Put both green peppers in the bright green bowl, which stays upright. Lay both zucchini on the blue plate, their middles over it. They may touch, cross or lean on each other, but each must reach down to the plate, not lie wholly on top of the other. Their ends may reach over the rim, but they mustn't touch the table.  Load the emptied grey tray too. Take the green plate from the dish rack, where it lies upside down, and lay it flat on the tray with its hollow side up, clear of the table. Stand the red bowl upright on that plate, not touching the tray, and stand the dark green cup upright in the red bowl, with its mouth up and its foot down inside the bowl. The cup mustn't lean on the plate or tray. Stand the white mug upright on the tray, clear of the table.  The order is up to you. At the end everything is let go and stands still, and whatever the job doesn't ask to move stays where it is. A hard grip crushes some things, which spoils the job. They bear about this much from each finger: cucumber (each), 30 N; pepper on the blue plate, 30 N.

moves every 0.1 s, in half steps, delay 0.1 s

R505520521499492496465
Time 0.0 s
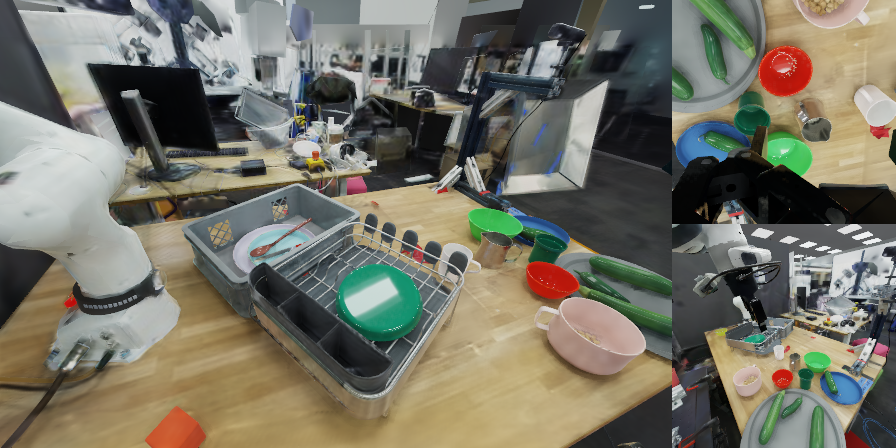C533 R645543352480596520403484481087e663444227

R511540543500484494465
R515556567499476492468
R514550565499480492479
R516554575499478492489
R513554580499476492500
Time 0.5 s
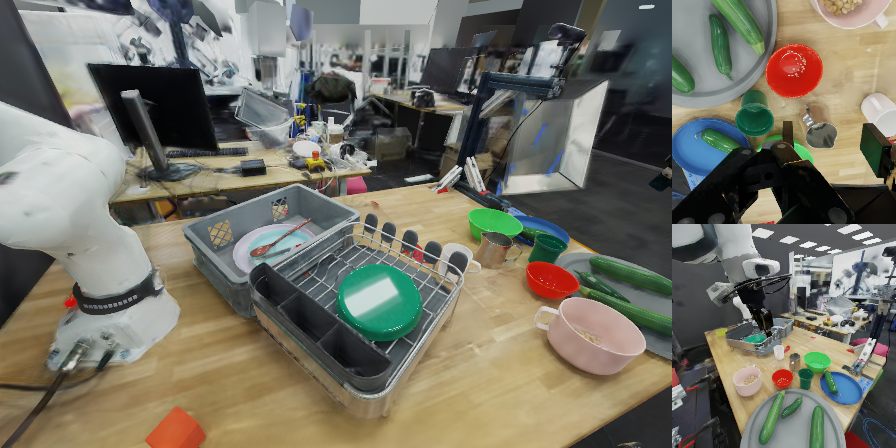C533 R647551358483597518405488472052e661442237

R516558588499474492500
R513546574500478494500
R514550578499478492500
R516554581499476492500
R516558588501472491500
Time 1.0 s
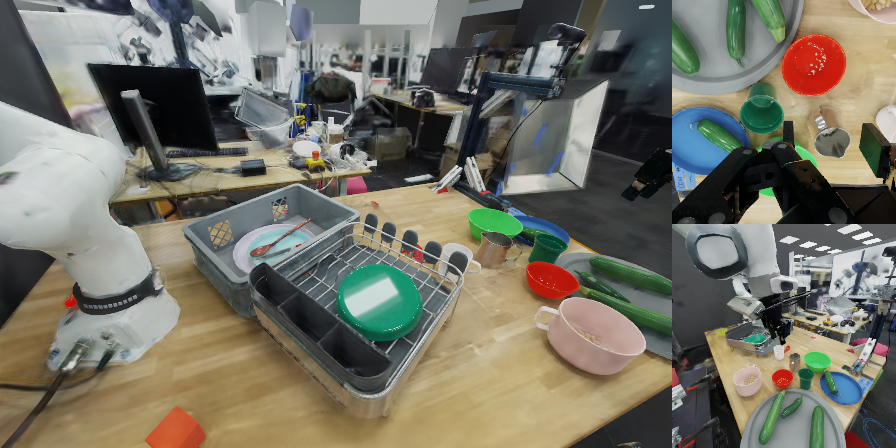C533 R650561369485598514409492460052e656442254

R513548574502478493500
R516552577499478492500
R516554581499476492500
R518558589499472492500
R516548575500478494500
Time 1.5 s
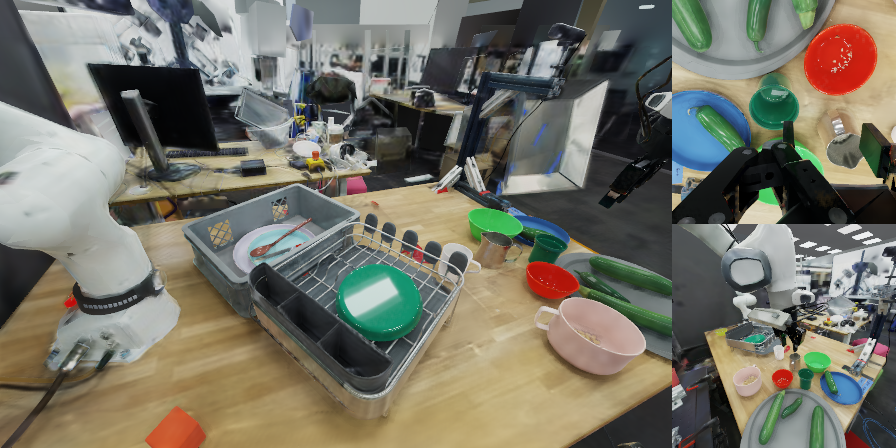C533 R652570380488599511415496447052e650446270

R518552576500478494500
R521556579500476494500
R522558586500472494500
R517548572498478494500
R513552574498478494500
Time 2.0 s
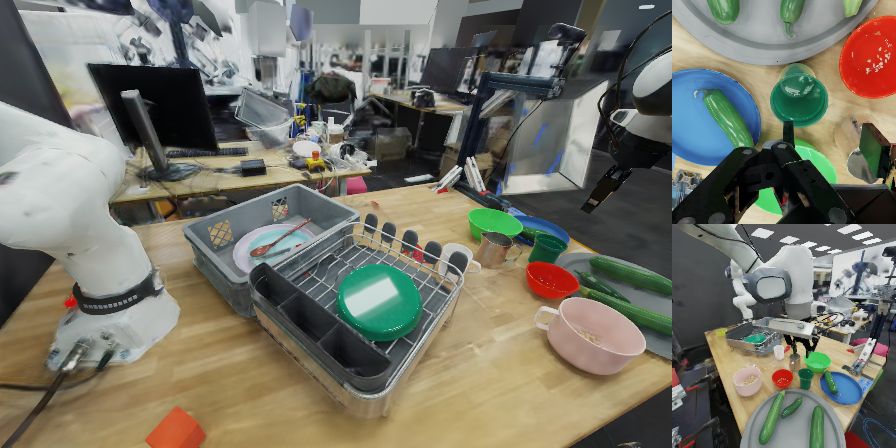C533 R655580391492599509423500436052e645453285

R512556576497476497500
R512560583495472498500
R511548568496478499500
R512552570495476498500
R511556573495474498500
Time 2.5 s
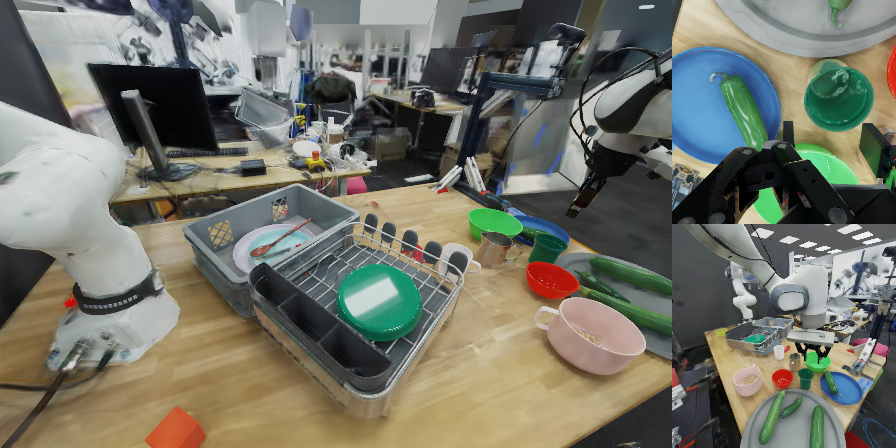C533 R658590402496600507432502426052e643463298

R509560581493472498500
R509548567494478500500
R512552570493476498500
R513554572493474498500
R513552572493474498500
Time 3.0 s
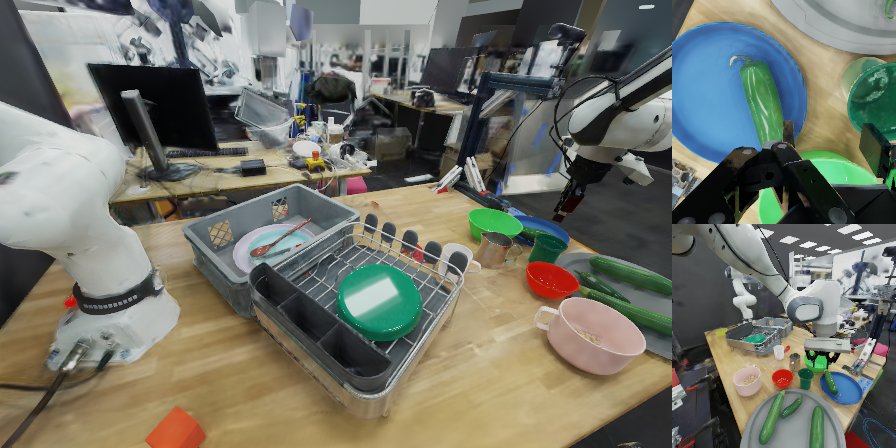C533 R660599412497600504443502418052e644475308

R513548567493476498500
R514546557494478496500
R512540547495480498500
R509534537495484498500
R506526530496486499500
